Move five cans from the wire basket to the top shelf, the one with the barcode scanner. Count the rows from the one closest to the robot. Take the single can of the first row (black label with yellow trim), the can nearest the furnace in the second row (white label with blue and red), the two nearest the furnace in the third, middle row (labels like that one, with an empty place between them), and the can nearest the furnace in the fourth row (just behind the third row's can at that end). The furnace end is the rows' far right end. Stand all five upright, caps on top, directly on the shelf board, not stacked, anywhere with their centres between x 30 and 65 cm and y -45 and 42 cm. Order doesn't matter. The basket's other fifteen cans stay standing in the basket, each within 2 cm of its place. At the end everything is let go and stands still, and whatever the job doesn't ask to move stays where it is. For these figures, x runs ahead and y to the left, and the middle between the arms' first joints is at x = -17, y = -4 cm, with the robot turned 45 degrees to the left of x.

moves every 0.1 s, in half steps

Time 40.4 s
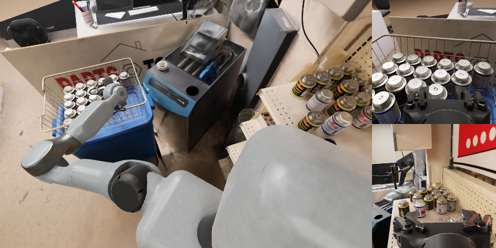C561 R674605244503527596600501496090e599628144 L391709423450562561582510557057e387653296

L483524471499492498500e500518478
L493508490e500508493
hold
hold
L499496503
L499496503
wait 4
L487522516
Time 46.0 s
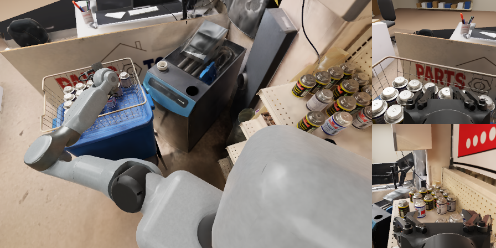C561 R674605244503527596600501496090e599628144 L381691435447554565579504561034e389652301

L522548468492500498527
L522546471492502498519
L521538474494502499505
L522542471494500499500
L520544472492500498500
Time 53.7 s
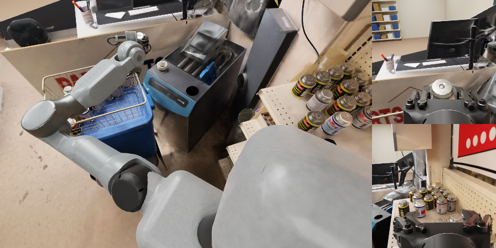C561 R674605244503527596600501496090e599628144 L457646457497537593600504501044e396628323

L755412483509558506490e542440561
L756438441504558507490e553448559
L837462386498578511490e583436579
L772458397502562506490e567450561
L743486359497560507490e571460554
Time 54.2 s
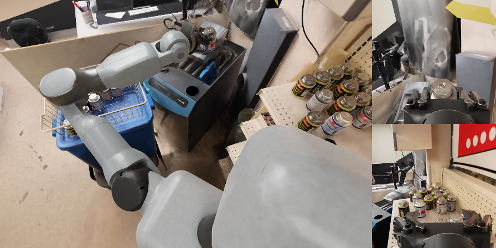C561 R674605244503527596600501496090e599628144 L530631435548536580583511445044e414612341

L787512289491578511490e601456565
L726500320494562506490e581466550
L672516310493556507490e576480539
L685534251489570512490e602480545
L643522291490556507490e580482534
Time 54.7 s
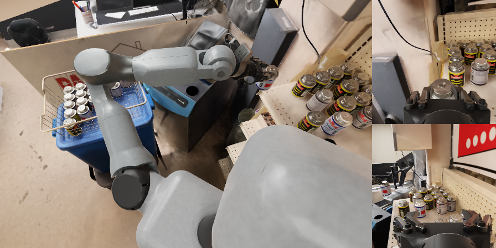C561 R674605244503527596600501496090e599628144 L587635378582546534534510406044e437604353

L590522314492546506490e569492524
L588528284488552508490e584496526
L585532236485562510490e599494526
L541522312488544508490e569500514
L517510402493522504490e539502508
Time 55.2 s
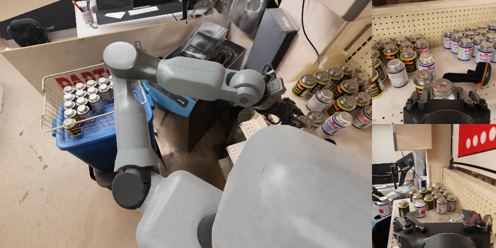C561 R674605244503527596600501496090e599628144 L603641330585553496494503400044e455603358

L504504466497508502490e514504503
hold
L501498504
L501498504
L499498506
L499498503
L501498504
hold
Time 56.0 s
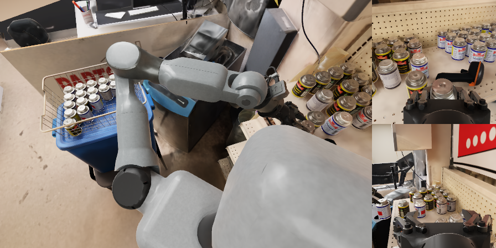C561 R674605244503527596600501496090e599628144 L604641325584554493490502401044e458603359

hold
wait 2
L528508491
L555514485
L565516479e569462493
L546512489e546454486
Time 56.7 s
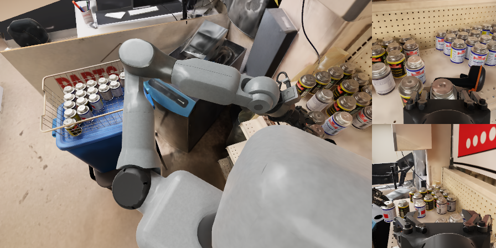C561 R674605244503527596600501496090e599628144 L613644322584554492490501401044e467600359

L531516496
L527524497
L524526493
L520520494e525478491
L517514496e520472487
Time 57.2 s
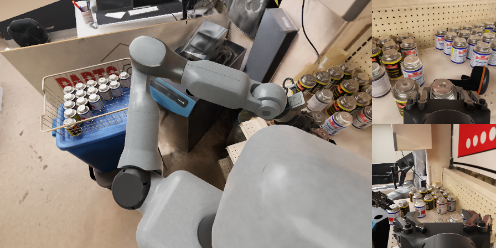C561 R674605244503527596600501496090e599628144 L619649321584554492490501401044e474597357

L512510497
L512510500
L512510497
L512512497
L512512497e516488495
